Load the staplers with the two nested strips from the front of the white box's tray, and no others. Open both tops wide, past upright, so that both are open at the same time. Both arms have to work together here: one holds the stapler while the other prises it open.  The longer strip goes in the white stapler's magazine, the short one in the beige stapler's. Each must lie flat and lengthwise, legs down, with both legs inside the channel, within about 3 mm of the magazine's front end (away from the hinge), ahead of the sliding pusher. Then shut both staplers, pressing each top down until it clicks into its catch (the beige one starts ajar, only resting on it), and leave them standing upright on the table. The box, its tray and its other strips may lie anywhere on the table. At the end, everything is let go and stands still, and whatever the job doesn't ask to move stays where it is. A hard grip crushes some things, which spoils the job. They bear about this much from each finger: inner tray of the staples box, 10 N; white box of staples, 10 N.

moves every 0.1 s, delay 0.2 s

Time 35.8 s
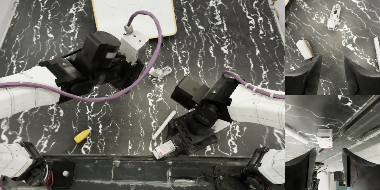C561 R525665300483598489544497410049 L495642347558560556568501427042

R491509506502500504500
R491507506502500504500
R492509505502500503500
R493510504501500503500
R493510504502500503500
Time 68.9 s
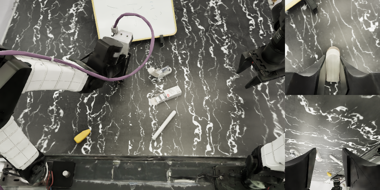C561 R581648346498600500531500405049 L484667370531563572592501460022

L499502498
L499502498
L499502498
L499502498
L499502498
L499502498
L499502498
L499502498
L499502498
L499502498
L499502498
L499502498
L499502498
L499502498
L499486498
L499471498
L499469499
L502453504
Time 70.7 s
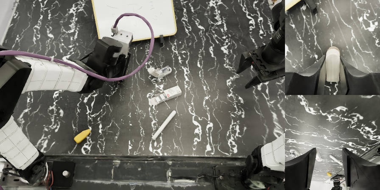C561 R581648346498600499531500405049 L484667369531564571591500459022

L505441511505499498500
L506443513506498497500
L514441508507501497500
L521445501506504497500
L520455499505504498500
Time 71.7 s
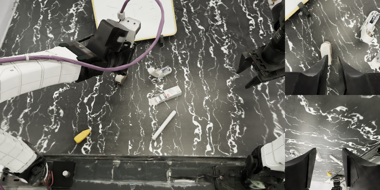C561 R581648346498600499531500405049 L490650363535568564587501451017

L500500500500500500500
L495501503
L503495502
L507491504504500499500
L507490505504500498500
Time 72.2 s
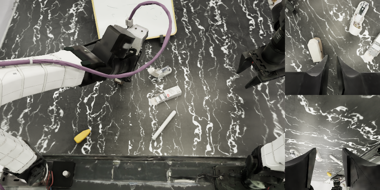C561 R581648346498600500531500405049 L493652358538570560584500446013

L498494507506497497531
L491498508507494497531
L485501509508492496523
L488494511508492496500
L492486515510492494500
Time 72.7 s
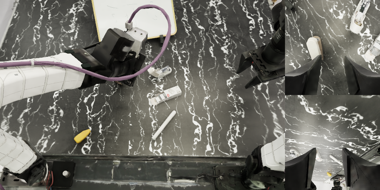C561 R581648346498600500531500405049 L492655357537571560585501447043

L493482518511492493500
L490485517510491493500
L489488515509491494500
L491487515509492494500
L492486514509492494500
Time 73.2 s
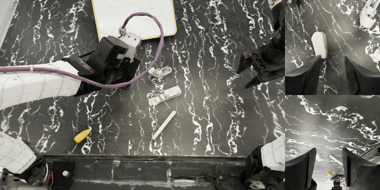C561 R581648346498600500531500405049 L488658358535568564587502450043

L492486514509492494500
L493485514508493494500
L496484514507494494500
L498483513506494495500
L499483512506495495500
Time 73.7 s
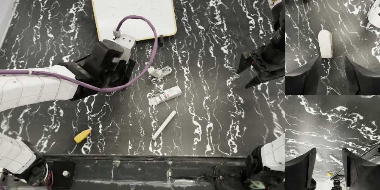C561 R581648346498600500531500405049 L485659358533566568588503453043

L499484511506495495500
L500484511506495495500
L499486509505496496500
L499490507503497497500
L499495504
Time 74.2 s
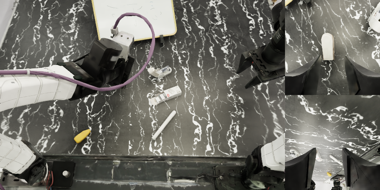C561 R581648346498600500531500405049 L485657360533563570590502456043

L500498502
hold
hold
hold
hold
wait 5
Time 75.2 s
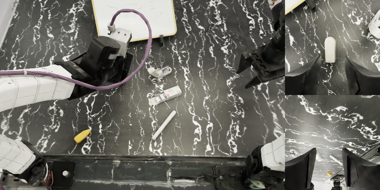C561 R581648346498600499531500405049 L484655362533561573591501458043

L500502499
L500502498
L500502498
L500502498
L500502499
L500502499
L500502499
L498513502498500501500
L496522504496500502500
L496523504496500502500
L497524508497500501500
L501518510
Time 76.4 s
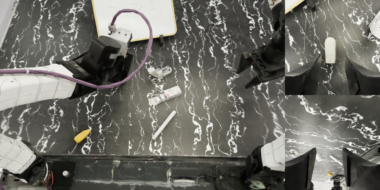C561 R581648346498600499531500405049 L484657362532562572591501459043

L504516511
L503512509
L503509508
L503507509
L503508510
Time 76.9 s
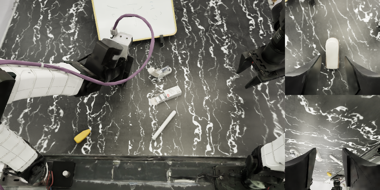C561 R581648346498600499531500405049 L484664364531565570591501459043

L503510509
L503508510
L503506510
L503503509
L502501508
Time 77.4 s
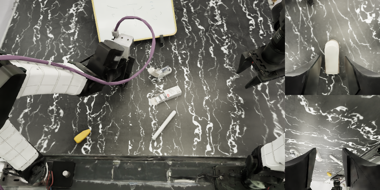C561 R581648346498600499531500405049 L485667366531565569591500459043

L502499507
L502499506
L502500506
L501501505
L501501504
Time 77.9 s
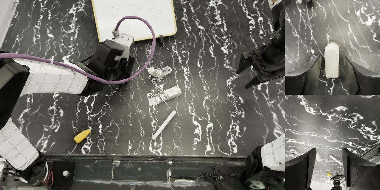C561 R581648346498600499531500405049 L485667367531564570591500459043

L500500503
hold
hold
hold
hold
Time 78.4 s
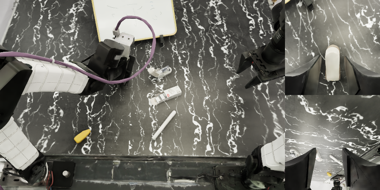C561 R581648346498600499531500405049 L485667368532563571591501459043

hold
L500501499500500501495
L500500499500500501495
L500500499500500501495
L500500499500500501490
L500501499500500501495
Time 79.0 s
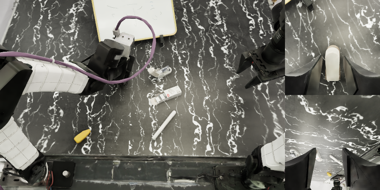C561 R581648346498600499531500405049 L485667368532563571591501458039

L500501499499500501490
L500501499499500500490
L499501499499500500495
L499502498499500500490
L499503497499500501490
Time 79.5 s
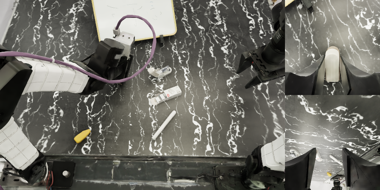C561 R581648346498600499531500405049 L486667369532563571591501458025

L499503497499500501495
L498503498499499501490
L498502498499499500495
L498502498499499500495
L498502498499499500495
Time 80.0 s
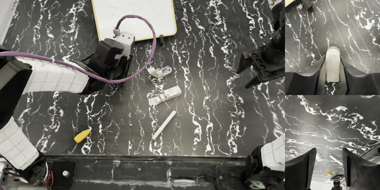C561 R581648346498600499531500405049 L486667369532563571591501458022

L498503498499499501505
L498502498
L498502498
L497502499
L497502499
L498502499
L498502498
L498502499
L498502499
L498502499
L498502499
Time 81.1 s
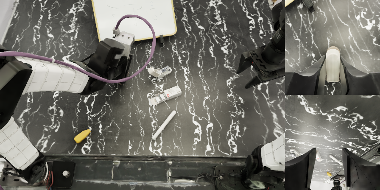C561 R581648346498600499531500405049 L485667369531563571591500459022

L498502499
L498502499
L499502498
L499502499
L499502499
L499502499
L499502499
L499502499
L499502499
L499502499
L499501499
L499501499
hold
L499492499
L499483499
L501475497500502500500
L505466497501503498500
L520464490504510496500
L533465484505516494500
L539468484507518492500
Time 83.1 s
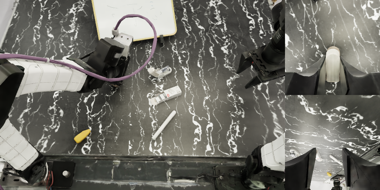C561 R581648346498600499531500405049 L482667366527569568592504460022

L545471481507521490500
L546474478507522489500
L543476479506520489500
L548475478506521489500
L552473480507521488500
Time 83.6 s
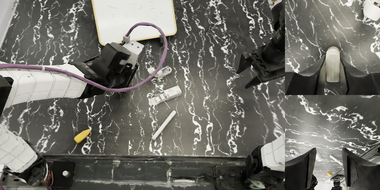C561 R581648346498600499531500405049 L488664357535571561584506446022

L551472482507519488500
L555472483506519488500
L559472485506518487500
L559472489506516487500
L564473491505516487500
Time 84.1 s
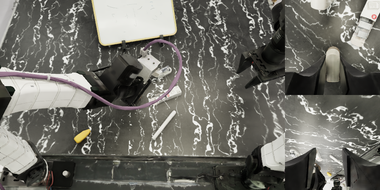C561 R581648346498600499531500405049 L498665345546572552571505430022

L566473492505515487500
L564472495505513487500
L566472493504513486500
L566473492503513487500
L563474492503512487500
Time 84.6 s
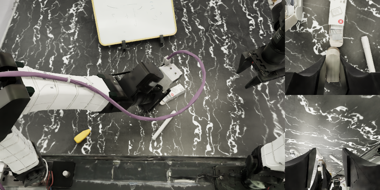C561 R581648346498600499531500405049 L514665338554572544558505419022

L565475490503513487500
L565475489503513487500
L562475490502512487500
L564474489502513487500
L565473487502513487500
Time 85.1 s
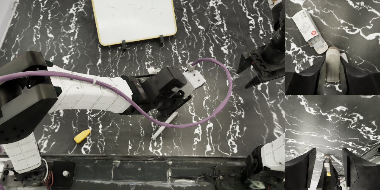C561 R581648346498600499531500405049 L529665334559571538549505413022

L563473488502513488500
L564478486501513488500
L563483484501514488500
L551483488500511488500
L539490491500509488500
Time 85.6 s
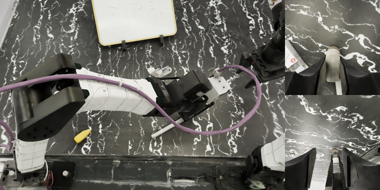C561 R581648346498600499531500405049 L544664330563571532541505409022

L529494494500507488500
R490505490499500504500 L526494496501506488500
R480510480497500507500 L525493496501505488500
R475512476497500508500 L522490495500505489500
R471509475499500510500 L520492494500505490500
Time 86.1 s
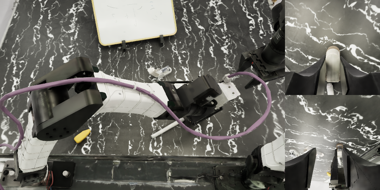C561 R581649346498600499531500405049 L551668328565570528536504407022

R468506480501500510500 L520494494500505490500
R469506481501501510500 L519495494500505490500
R477503489502501508500 L519495494500505491500
R480503491502502507500 L518496493499505491500
R482502493502501506500 L517498493499505492500
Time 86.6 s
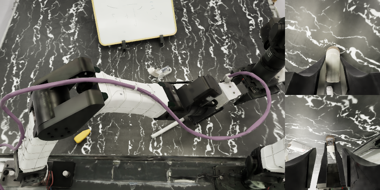C561 R572655334487599491532496405049 L552668328567568529536504407022

R482502491502501506500 L517498493499505492500
R483502492501501506500 L516499493499505492500
R485501494502501505500 L515499492499505493500
R487500495501501504500 L515500492499505493500
R487500496501501504500 L514500492499505493500
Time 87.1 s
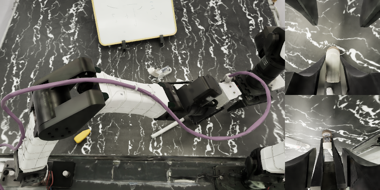C561 R567657330481598491531497405049 L553668328568568529536504407022

R488500495501501504500 L514501492499505493500
R488501495501501504500 L514501492499505493500
R490500496502500503500 L514501492499505494500
R492498498502500503500 L513501492499505494500
R493497500502500502500 L513501492498505494500
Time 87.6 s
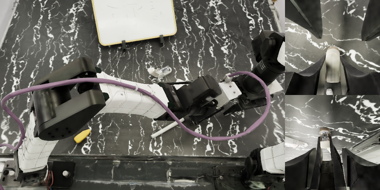C561 R564658328477597490531497405049 L553667329568567529536504407022

R494497500 L512501492498505495500
R495497500 L510501492498504496500
R495497500 L508501492498503497500
R496498500 L506500493498503497500
R497499500 L504500494499502498500
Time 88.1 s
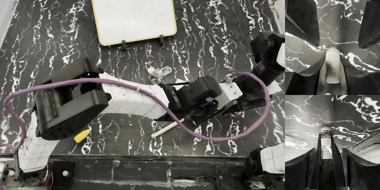C561 R563658328477597491531499405049 L555668328571565528534503406022

L502499495
L501499497
L500499498
hold
hold
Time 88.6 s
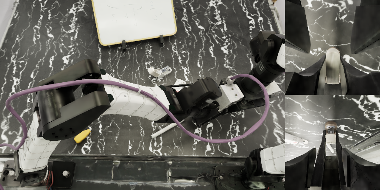C561 R562658328476597492531500405049 L557668327573563525532501405022

hold
hold
hold
hold
L498499501
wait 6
R497512497500502500500
R495522495500503500500
R495522495500503500500
R496520501502503500500
R497517508504502500500
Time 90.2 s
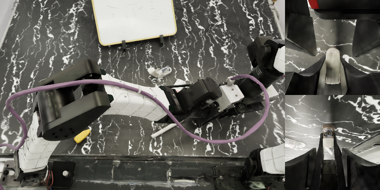C561 R561662326476596490530498405049 L557668326573563525532501405022

R497518507503502500500
R498513506
R498512505
R499510505
R499512503
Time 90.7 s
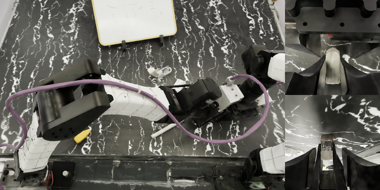C561 R560668326476597492529499404049 L557668326573563525532501405022

R499512502
R498511502
R498511502
R499509503
R499506503
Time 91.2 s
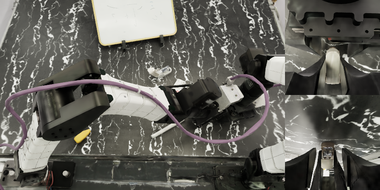C561 R560672326476597493529500404049 L557668326573563525532501405022

R500503503
R500502502
hold
hold
hold
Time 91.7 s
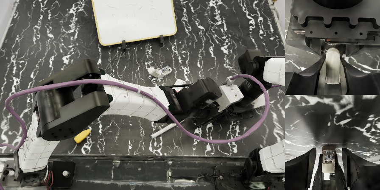C561 R560673326476597493529501404049 L557668326573564525532501405022

hold
hold
hold
hold
R500500500500500500460
R500500500500500500460
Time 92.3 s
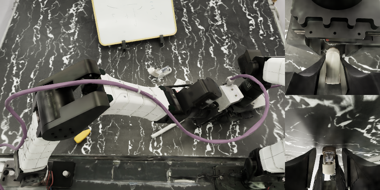C561 R560674327476597493528500404049 L557668326573564525532501405022

R500500500500500500461
R500500499500500500474
R500500499500500500474
R500500499500500500474
hold
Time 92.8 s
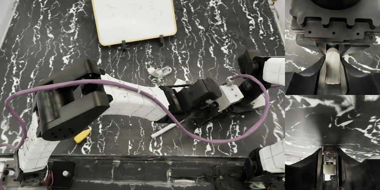C561 R560674327475597493528501404026 L557668326573564525532501405022

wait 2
R500501499
R500502499
R500502499
R500502499
R500502499
R500502499
R500502499
R500502499
R500502499
R500502499
R500502499
R500502499 L499494500500501500508
R500502499 L497488499
R500502499 L496484499501501498500
R501502500 L496480500502501496500
R503502501 L497477500503501492500
R506502503501499496490 L497474500504502490500
R507502503501499496490 L497473500505502488500
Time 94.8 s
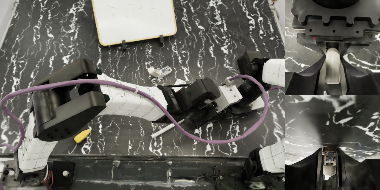C561 R558674326472596493527501404026 L555667325573564524531501405022

R507502503501499496490 L496473500505502487500
R508503503501499495490 L496473499505503486500
R509503504501499495490 L495473498505503486500
R510503504501499494490 L494475497505504486500
R509503504501499495490 L493477498505504485500
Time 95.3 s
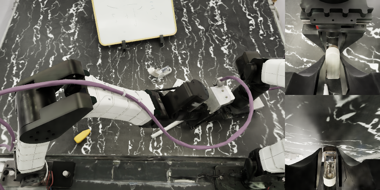C561 R557673325470595492528501404026 L552664324578557526530501405022

R508502504501500496490 L493478498505504485500
R507502505501500496490 L492479498505504485500
R507501505501500496490 L493482499505503485500
R507501505501500496490 L493483499505503484500
R507501505501500496490 L497483501504503487500
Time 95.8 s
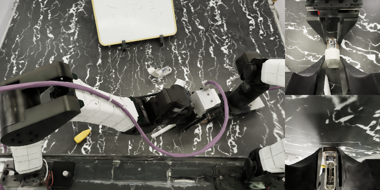C561 R557674325471595492528500404026 L546662322585545526528502404023

R507501505501500496490 L498485501504503487500
R507501505501500496490 L498486501504503488500
R507501504501500496490 L498487501504502488500
R508502505502500496490 L498490502504502489500
R508502505502500495490 L498492502504502489500
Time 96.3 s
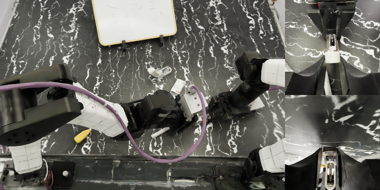C561 R557674325471595491528500404026 L543662321590537525527501404023

R509502506502500495490 L499494502503502489500
R509502506502500495490 L501493503503502491500
R508502506502500495490 L503492504502502493500
R508502506502500495490 L503492504502502494500
R508502506502500495490 L504491505502501494500
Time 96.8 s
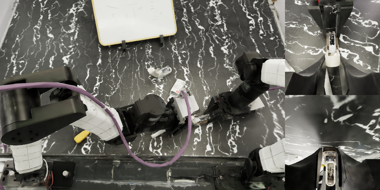C561 R557674325471595491528500404026 L540662320592530525525501403023

R508502506502500496490 L504491505502501494500
R508502506502500496490 L504491505502501494500
R508502506502500496490 L504491505502501494500
R507502506502500496490 L504490505502501494500
R506501506502499496490 L504490504502500495500
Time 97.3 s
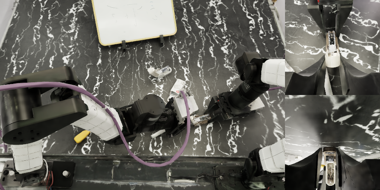C561 R557674325471595491528500404026 L540663320593529524524501403023

R506501505502499496490 L504490504502500496500
R506501505502499496490 L503490503502499496500
R506501505502499496490 L503491503501499496500
R506501505502499496490 L503490503501499496500
R506501505502499496490 L503491503501499497500
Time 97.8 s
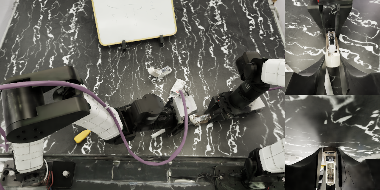C561 R557674325472595491528499404026 L540663320593528523523501403023

R506501505502499496490 L503491503501499497500
R506502504502499496490 L503491502501499497500
R506502504502499496490 L503491502501499497520
R506502504502499496490 L503491502501499497520
R505501504502499497490 L502494501501499498516
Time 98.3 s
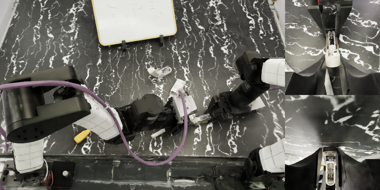C561 R558674325472596491528499404026 L541662320594527523523501403024

R505501504502499497490 L500502498
R504501504502499497490 L499506496498501503500
R504501504502499497490 L499507496498501504500
R504501504 L499507496498501504500
R504501504 L492498494498501503500
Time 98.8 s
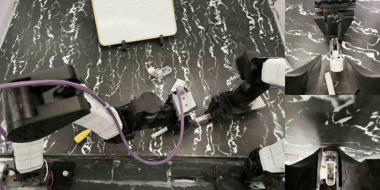C561 R558674325473596491528499404026 L541659322594522525525502403042

R504501504 L485487493
R504501504 L480476493
R504501504 L476475491
R504501504 L478475491498501503500
R504501504 L478476492498501505500
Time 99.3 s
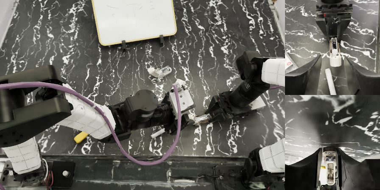C561 R558674325473596491528499404026 L539654321594522525525502403042

R504501504 L483490495497501506500
R504501504 L488505496497501506500
R504501504 L493519498496501507500
R504501504 L495524498496502507500
R504501504 L496520498497502506500
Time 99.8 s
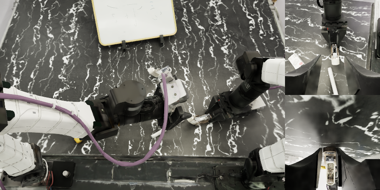C561 R558674325473596491528500404026 L533638319595518526526503403042

R503501504 L497518498497502505500
R504501504 L498516498498501504500
R504501504 L499513498498501503500
R503501504 L499508499
R503501504 L499503499
